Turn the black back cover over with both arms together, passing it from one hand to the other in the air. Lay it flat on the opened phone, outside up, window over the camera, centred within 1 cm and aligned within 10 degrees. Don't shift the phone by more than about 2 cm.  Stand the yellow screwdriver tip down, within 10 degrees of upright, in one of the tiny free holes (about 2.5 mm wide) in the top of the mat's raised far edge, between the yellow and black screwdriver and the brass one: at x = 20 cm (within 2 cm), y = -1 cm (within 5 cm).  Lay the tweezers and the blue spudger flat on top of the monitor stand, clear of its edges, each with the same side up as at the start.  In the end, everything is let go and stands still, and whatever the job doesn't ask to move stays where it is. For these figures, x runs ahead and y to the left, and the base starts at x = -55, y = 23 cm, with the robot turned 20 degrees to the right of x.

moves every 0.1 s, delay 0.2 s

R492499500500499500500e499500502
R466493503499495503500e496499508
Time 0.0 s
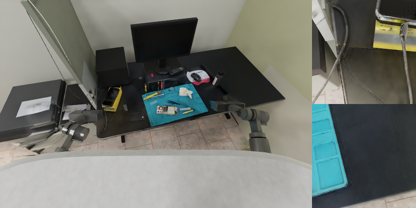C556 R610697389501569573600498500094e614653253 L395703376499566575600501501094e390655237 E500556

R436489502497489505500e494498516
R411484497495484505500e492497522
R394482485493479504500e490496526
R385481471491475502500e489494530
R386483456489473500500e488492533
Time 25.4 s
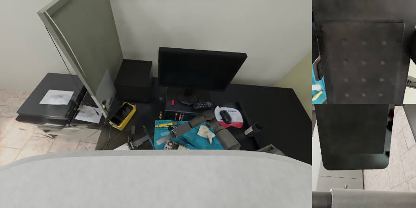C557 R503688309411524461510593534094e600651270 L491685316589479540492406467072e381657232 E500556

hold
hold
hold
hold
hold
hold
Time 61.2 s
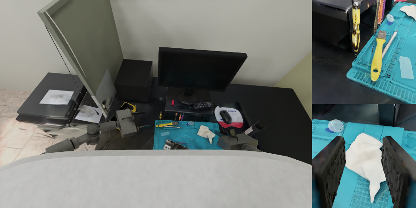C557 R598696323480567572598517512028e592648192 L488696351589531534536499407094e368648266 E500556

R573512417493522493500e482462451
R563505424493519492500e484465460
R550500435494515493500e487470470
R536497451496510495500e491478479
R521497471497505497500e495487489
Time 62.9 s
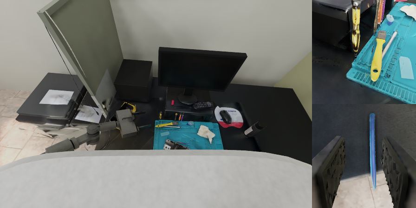C557 R645705270525577558592499462028e580625161 L488696351589531534536499407094e368648266 E500556

hold
R503507503e503504503
R509523510e510513511
R515538518501500500500e517522520
R517545522e521526524
R516540521e520523524
R511525514e513515517
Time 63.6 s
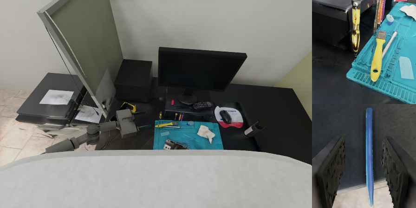C557 R649717274524577559593499462028e585631166 L488696351589531534536499407094e368648266 E500556

R505510506e505506507
R501501502
hold
hold
hold
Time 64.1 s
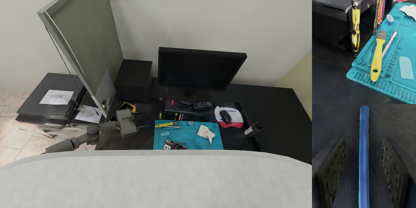C557 R653726280524577559593500462028e590637173 L488696351589531534536499407094e368648266 E500556

R500504500
R500507500
R499506500
R500503500
R500501501500500500495
R500500501500500500495
R500500500500500500492
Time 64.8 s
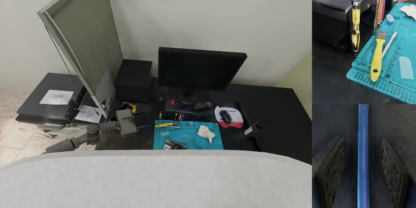C557 R653728279524577559593500462026e590637173 L488696351589531534536499407094e368648266 E500556

R500500500500500500492
R500500500500500500492
R500500500500500500492
R500500500500500500494
R500500500500500500495
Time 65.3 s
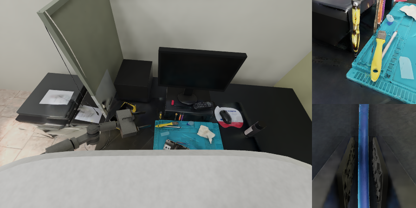C557 R653728279524577559593500462012e590637173 L488696351589531534536499407094e368648266 E500556

R500500500500500500495
R500500500500500500495
R500500500500500500495
R500494500500500500506
R500488500
R501487500
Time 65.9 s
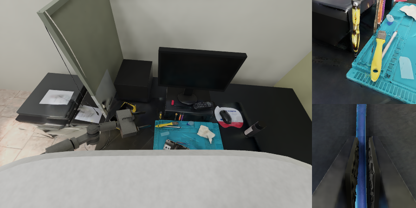C557 R653728280524577559593500462007e590637173 L488696351589531534536499407094e368648266 E500556

R500487499
R500492499
hold
hold
hold
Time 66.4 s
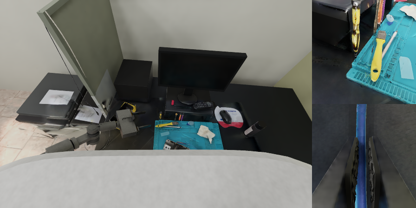C557 R653722281524576560593500463007e589637173 L488696351589531534536499407094e368648266 E500556

R493501507500499501500e499503504
R473500527502497505500e500509511
R449497551504493510500e503515521
R426491571504489513500e506522532
R408483581504486514500e507525541
R397473584504484514500e508526549
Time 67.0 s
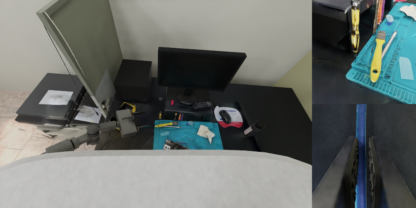C557 R636722295511577563594511469007e590641179 L488696351589531534536499407094e368648266 E500556

R391464578502483513500e510526557
R394458566500482509500e512524562
R403456553499482504500e513520567
R418458540498484500500e514515569
R434461530497487495500e515509570
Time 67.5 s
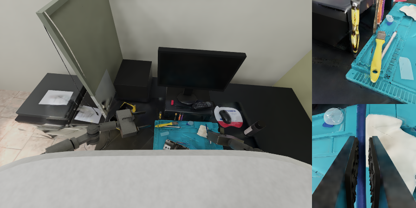C557 R580705335474574562594534498007e595654207 L488696351589531534536499407094e368648266 E500556

R454465522497491491500e515504569
R471470518498494489500e515499565
R485475515499497488500e514495559
R497478514501500488500e512492550
R503482512502502489506e511492541
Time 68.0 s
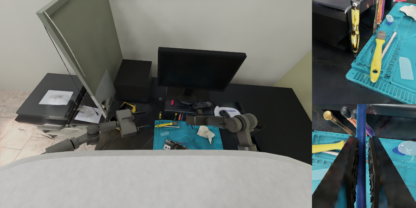C557 R553687348473581552596523513006e603658242 L488696351589531534536499407094e368648266 E500556

R505487509502502492500e508493530
R500500500500500500506
R500500500500500500500
R502498502500500498506
R501498502
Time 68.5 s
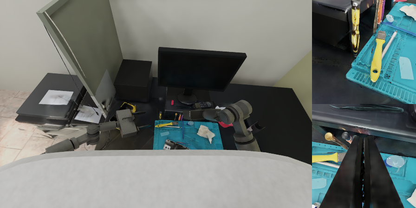C557 R553681352484583554599511512000e608655257 L488696351589531534536499407094e368648266 E500556

hold
hold
hold
R500500500500500500528
R500500500500500500528
R500500500500500500511
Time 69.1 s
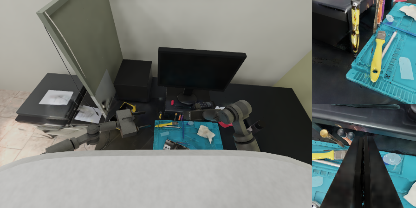C557 R554681352485583554599510511008e608655258 L488696351589531534536499407094e368648266 E500556

hold
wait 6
R498510499498502500500e496501498
R495535496493505499500e487502496
R491563488487508497500e478503494
R489579478484509495500e472503492
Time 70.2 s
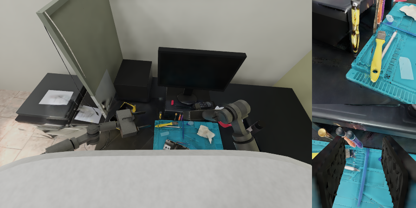C557 R553685352487585552599510509028e606655257 L488696351589531534536499407094e368648266 E500556

R489579470484508493500e470503491
R491566469487506493500e474501493
R493540479493503495500e484501495
R497514492497501498500e494500498
R499502499
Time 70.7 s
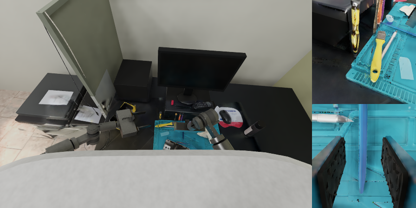C557 R549722340502596529600500493028e594656254 L488696351589531534536499407094e368648266 E500556

hold
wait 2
R500506499
R501512498
R502513499
R501509499
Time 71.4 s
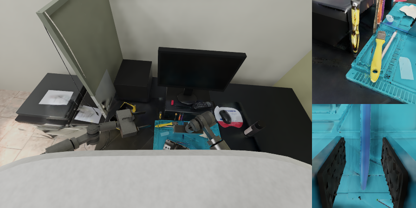C557 R548725338503596528600499493028e592656254 L488696351589531534536499407094e368648266 E500556

R500503499500500500495
R500500500500500500495
R500500501500500500492
R500500500500500500492
R500500500500500500492
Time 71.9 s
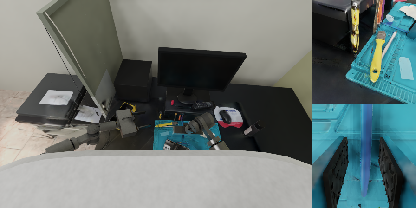C557 R548728338503596528600499493021e592656253 L488696351589531534536499407094e368648266 E500556

R500500500500500500492
R500500500501500500494
R500500500500500500495
R501500500500500500495
R500500501500500500495
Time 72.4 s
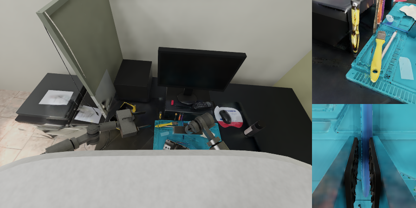C557 R548728338503596528600499493008e592656253 L488696351589531534536499407094e368648266 E500556

R500501500500500500495
R500495497500500500506
R501489496
R500492497
R500494494
R500494489
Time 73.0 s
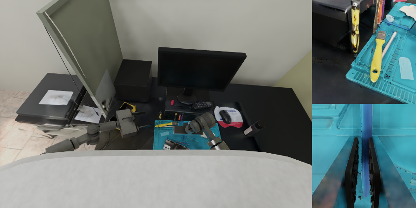C557 R548726337503596528600499493007e593657252 L488696351589531534536499407094e368648266 E500556

R499494488
R499494488
R499493488
R499493488
R499494488
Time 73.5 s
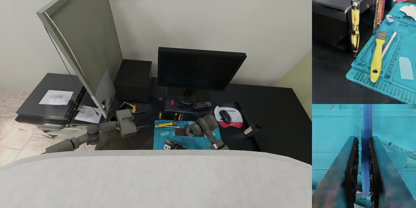C557 R548722331503596528600499493007e593657249 L488696351589531534536499407094e368648266 E500556

R500497492
R500499498
hold
hold
hold
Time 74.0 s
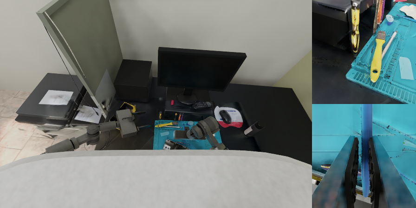C557 R547720328503596528600499493007e593658246 L488696351589531534536499407094e368648266 E500556

R495497499499502504500e499500499
R479486499497506512500e492499500
R460471501494510522500e483498503
R447454504491513531500e476496504
R444437507490514536500e473494505
R448425510491514538500e473494505
R459420512493512537500e474493504
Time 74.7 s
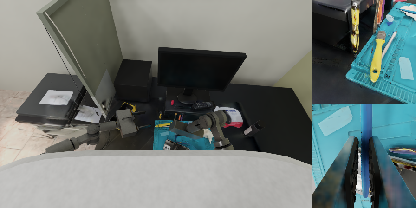C557 R530704329470593520590534474007e586656247 L488696351589531534536499407094e368648266 E500556

R473424512495510533500e477493503
R486438510496507526500e483494503
R494462506498504515500e490496503
R498486503500502505500e496499500
R499498500
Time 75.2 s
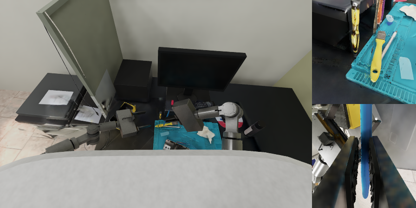C557 R514668334427565521551573455007e575653249 L488696351589531534536499407094e368648266 E500556

hold
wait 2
L502499499497499498500e501501499
L505496497490496494500e502502496
L508492494481493487500e504504493
L512489491473491482500e507506490
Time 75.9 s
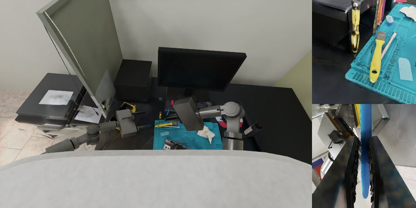C557 R513665335425563522549574454007e574653249 L488696351589530535538495408094e368649266 E500556

L514487491467490478500e510507488
L514485492464490475500e511508487
L512484493460490473500e511507486
L510485494460490472500e510507485
L508487495462491474500e510507485
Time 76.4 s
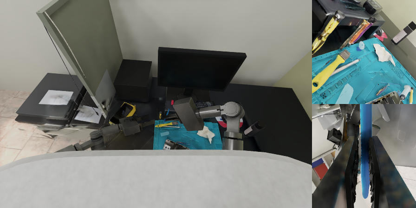C557 R513665335425563522549574454007e574653249 L494689347591516537537430439094e372652260 E500556

L505489497465493476500e509506486
L503492498472494479500e508505488
L502495499478495484500e506503491
L501497500487498491500e504502495
L501499500496499497500e502501498
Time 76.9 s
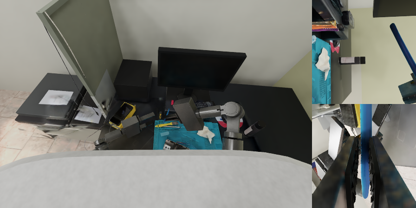C557 R513665335425563522549574454007e574653249 L497683345589502545502400500094e377655254 E500556

hold
hold
hold
hold
L508493495492498492500e508503492
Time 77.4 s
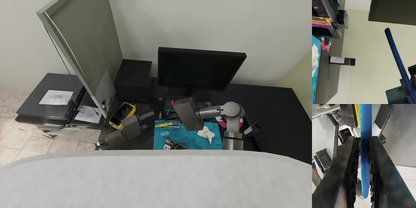C557 R513665335425563522549574454007e574653249 L498682345589501546497400508094e379655251 E500556

L522477486475495474500e529510471
L528468483463492461500e545512456
L520475488471493469500e538508463
L507490495488497487500e516503484
L501498499498499498500
L500500500
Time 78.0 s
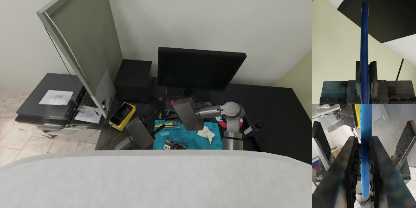C557 R513665335425563522549574454007e574653249 L508672339581485557454424546094e392659238 E500556

hold
hold
hold
L503500503500500500466
L506501505500500500466
L506500505500500500486
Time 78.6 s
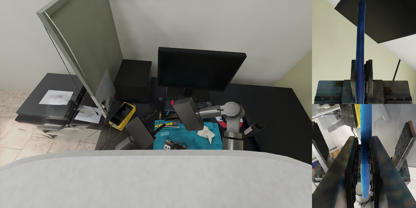C557 R513665335425563522549574454007e574653249 L508671339580485558453425546084e393659237 E500556

L506500505
L505500505
L504500505
L504500504
L504499502500500500465
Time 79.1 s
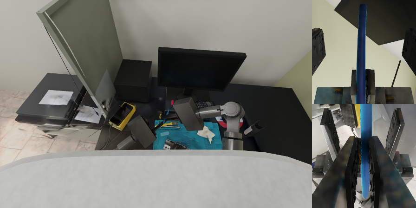C557 R513665335425563522549574454007e574653249 L511671342580485558453425546061e396659240 E500556

L504499501500500500465
L504499502500500500485
L503498502
L503498501
L503499501
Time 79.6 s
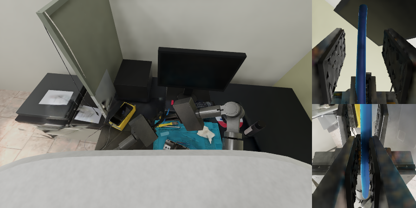C557 R513665335425563522549574454007e574653249 L512671343580485558453425546028e397659241 E500556

L503499501
L503499501
L503499501
L503499502
L503499502
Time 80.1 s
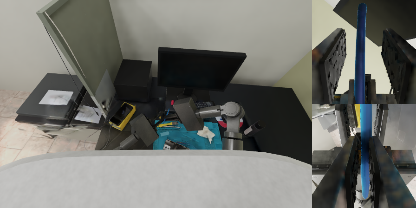C557 R513665335425563522549574454007e574653249 L514670344580485558452425546027e399659241 E500556

L503499501
L503499501
L502499501
hold
hold
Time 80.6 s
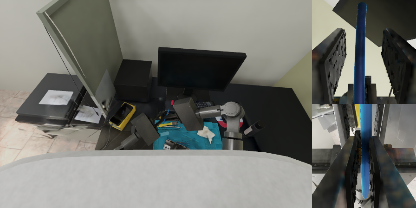C557 R513665335425563522549574454007e574653249 L515670344580485558452425546027e400659242 E500556

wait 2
L501500499
L503500499
L502501499
L501500500500500500495
L501500500500500500495
L500500499500500500490
L500500500500500500490
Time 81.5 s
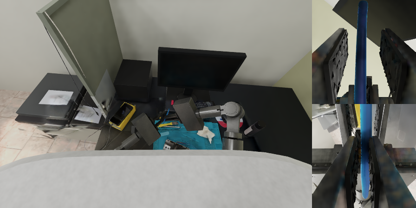C557 R513665335425563522549574454007e574653249 L516669344580485558452425546024e401659242 E500556

L500500500500500500491
L500500500500500500492
L500500500500500500495
L500500500500500500495
L500500500500500500495
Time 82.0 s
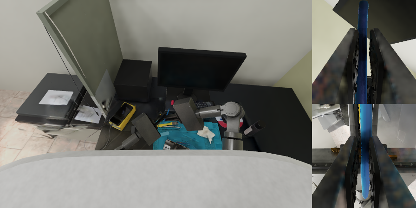C557 R513665335425563522549574454007e574653249 L516670344580485558452425546007e401659242 E500556

L500500500500500500495
L500500500500500500505
hold
hold
hold
R500500500500500500514
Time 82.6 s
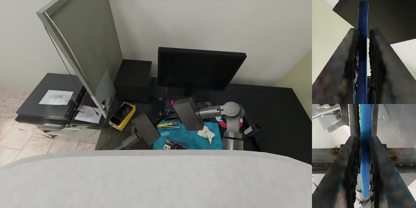C557 R513665335425563522549574454007e574653249 L516670344580485558452425546007e401659242 E500556

R500500500500500500514
hold
hold
hold
hold
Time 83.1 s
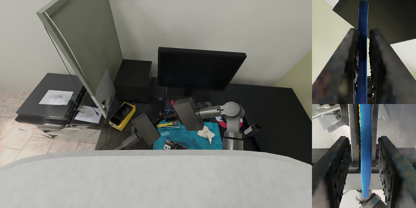C557 R513665335425563522549574454021e574653249 L516670344580485558452425546007e401659242 E500556

R505496499
R509492498
R510492497
R508495498e514503504
R503498500e512502503
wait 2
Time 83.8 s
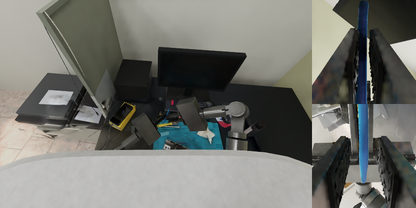C557 R517663333425563522548574453021e577654250 L516670344580485558452425546007e401659242 E500556

hold
B500500495
B500500489
B500500484
B500500482
B500500480
B500500480
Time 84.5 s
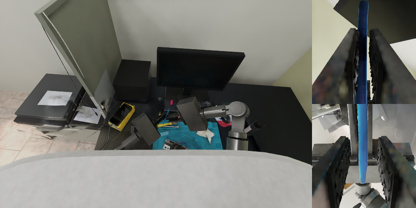C557 R517663333425563522548574453021e578654250 L516670344580485558452425546007e401659242 E500556

B500500479
B500500479
B500500479
B500500479
B500500479
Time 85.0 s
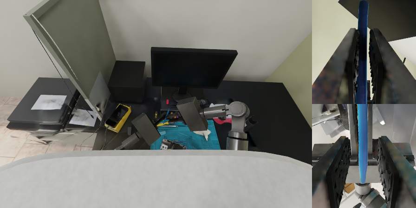C556 R519658335425563521549574454021e581649253 L518665346579485559452425545007e404654242 E500556

B500500479
B500500479
B500500479
B500500479
B500500479
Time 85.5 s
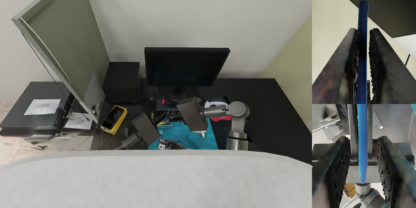C556 R519658335425563521549574454021e581649253 L518665346579485559452425545007e404654242 E500556

B500500479
B500500479
B500500479
B500500479
B500500479
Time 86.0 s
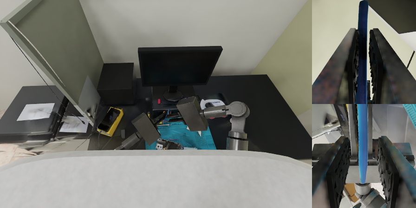C556 R518659334425563521549574454021e580651251 L517666345579485559452425545007e403656242 E500556

B500500479
B500500479
B500500485
B500500490
B500500495
